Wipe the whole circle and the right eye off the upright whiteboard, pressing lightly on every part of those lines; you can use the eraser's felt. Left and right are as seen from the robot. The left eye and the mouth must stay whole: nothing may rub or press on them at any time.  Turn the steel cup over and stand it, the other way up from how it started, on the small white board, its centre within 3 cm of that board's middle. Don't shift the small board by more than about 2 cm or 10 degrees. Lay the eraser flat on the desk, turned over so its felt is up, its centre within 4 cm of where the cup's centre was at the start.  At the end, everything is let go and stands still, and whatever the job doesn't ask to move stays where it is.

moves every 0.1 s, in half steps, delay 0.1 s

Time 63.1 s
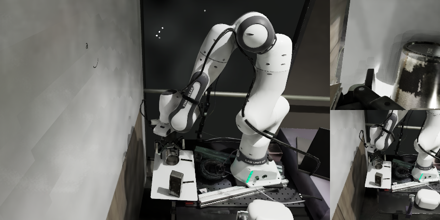C534 R508708454501599490598501521083e576551449

R525490516531508506500
R522490519527508504500
R522490519527508504500
R520490518524506505500
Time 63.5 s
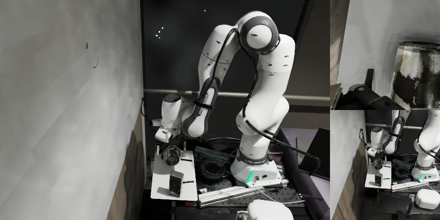C534 R509707455499600504598500521083e577551446

R520490518524506505500
R518492518524508505500
R518490518526508506500
R517490521531508506500
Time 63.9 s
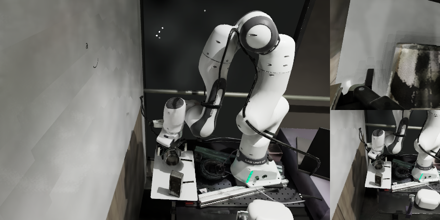C534 R509707455496599514598501521083e577551447

R515490525535508506500
R511488527541508506500
R506486529549508508500
R502486529555508510500
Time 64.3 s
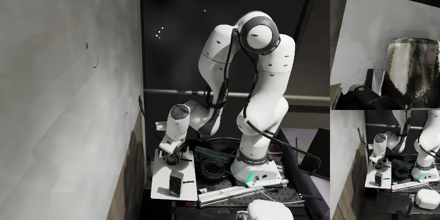C534 R511708456494596528598500521083e577551446

R499486526558506512500
R498488523560506513500
R498490519543506512500
R498494514525506508500
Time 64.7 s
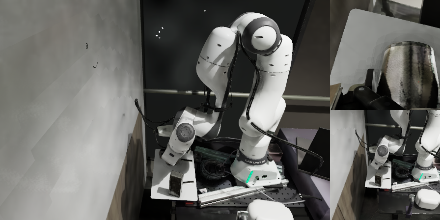C534 R511706458489584554598499521083e574551443

R499494517512508503500
R500494524508508502500
R502494523508506502500
R505494522508506502500
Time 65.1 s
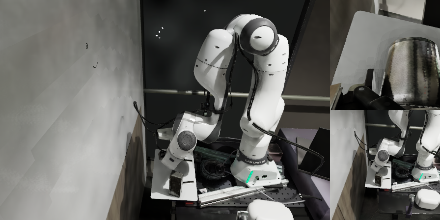C534 R510706457488581558598500521083e572552444

R506496516506506501500
R504498511
R502498505
hold
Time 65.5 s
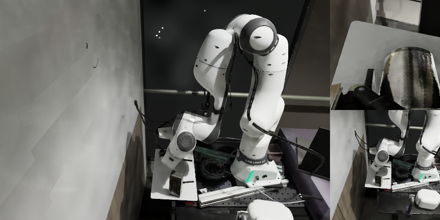C534 R511706459489579561598500518083e571552444

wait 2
R495500497
R488500497
R490500498498500499460
R495502497498500499460
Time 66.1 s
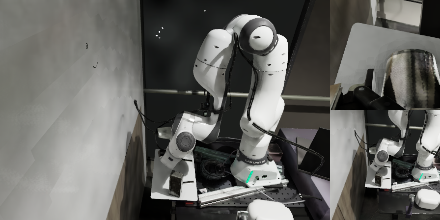C534 R510705460489578561598500518083e571552444

R499502497498500499460
R501502498498500499460
R501500498498498499469
R501500498498498499471
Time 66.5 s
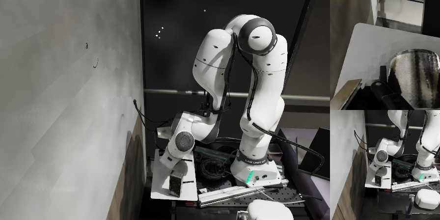C534 R510706460489579561598501517059e571552445

R501500498498498499471
R501500498498498499471
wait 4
R501486494479500497490
R502470492461502495490
R506466487447504495490
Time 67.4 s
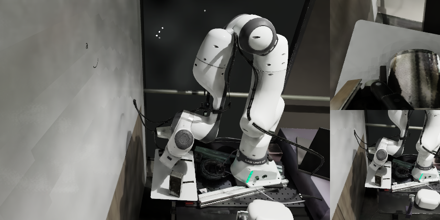C534 R509706458490583556598500518059e572552444

R509462491449504496490
R513468491457504497490
R518478486461502497490
R519488483466500497490
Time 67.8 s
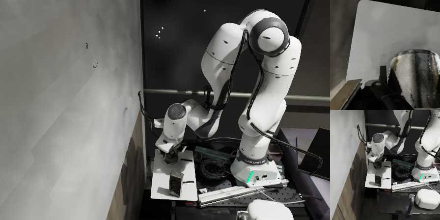C534 R508702454494596528599502514059e581549439

R522494477467500495490
R522498473467500495490
R521500470467500495490
R521500466461500495490
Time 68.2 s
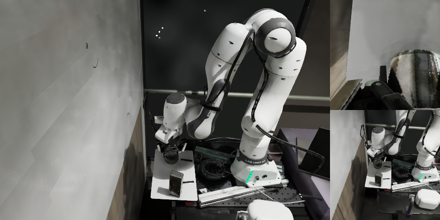C534 R509701451496600509599503511059e584548437

R523502460457500493490
R524504454447500490490
R519504447439500489490
R510504447432500490490
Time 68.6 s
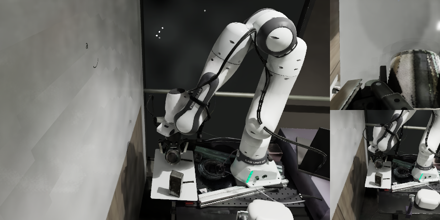C534 R511702448497599487600504508059e584548438

R502508448429500491490
R497514450427500490490
R494516451426500489490
R494520453427500490490
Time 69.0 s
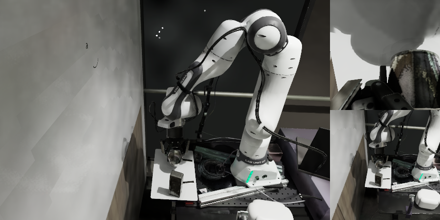C534 R513701443499592461600503506059e581549442

R490522455431502492490
R489526462448500493490
R488528465464500496490
R487522467477498498490
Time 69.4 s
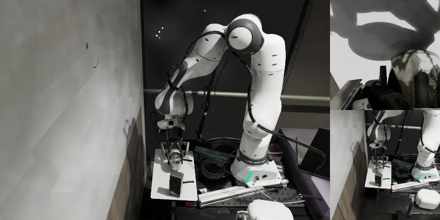C534 R514706441502576435600500503059e570554454

R488514465483498499490
R490504469487498500490
R494504471489498499490
R496504471489498499490
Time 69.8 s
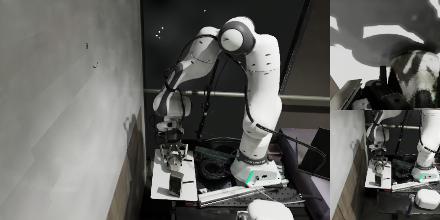C534 R513708440502573432600500503059e566557457

R496504471489498499490
R496504471489498499490
R496504471489498499490
R498504472490498498490
R499504479492498498490
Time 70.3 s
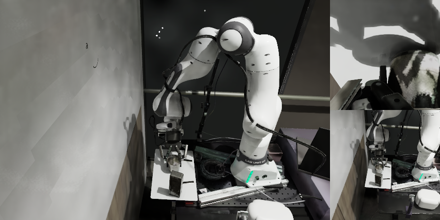C534 R513708439502572430600500503059e565557457

R502502487
R502502496
hold
R504502500
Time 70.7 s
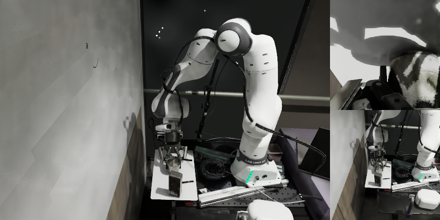C534 R512708436503570428600500504059e564558458

R504502500
R504502500
R504502500
R504502500
R504502500
R504502500
R504502502
R504500502503500499527
R504498502503500499527
R505496504503500499527
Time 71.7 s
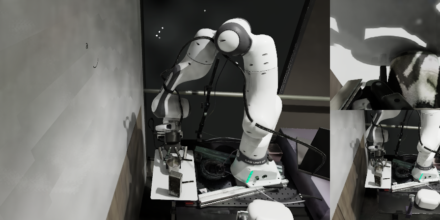C534 R512708436503569428600500504063e563558459

R503492508503500499519
R498456532502500501510
R497422554
R498394556502514487500
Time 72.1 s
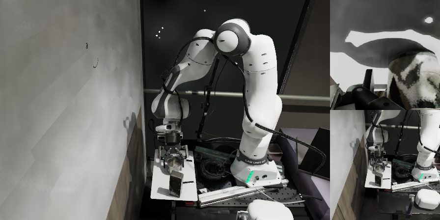C534 R512708437503569427600500505086e564558459

R503374555502530472500
R508370530502552450500
R513372510501568436500
R519386493498576424500
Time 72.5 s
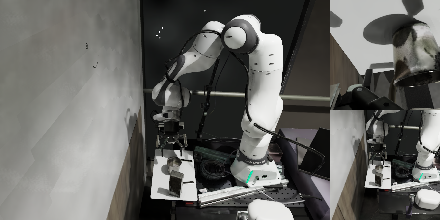C534 R510695443501566425598486488086e571555456

R524400482496582419500
R527420475493584417500
R528436469491584416500
R528450465489584415500
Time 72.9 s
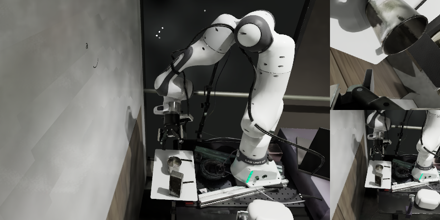C534 R510683440497564423573449455086e579551450

R527458462487584414500
R527462462486584414500
R525464461486582414500
R525468461484582413500
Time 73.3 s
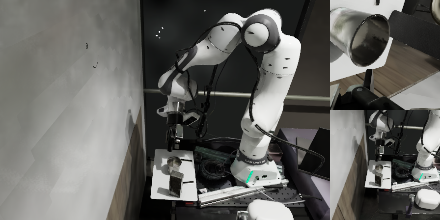C534 R511680435492560420522423440086e583549447

R525470461484580413500
R527476462483580410500
R527480462481578409500
R528486465478578410500
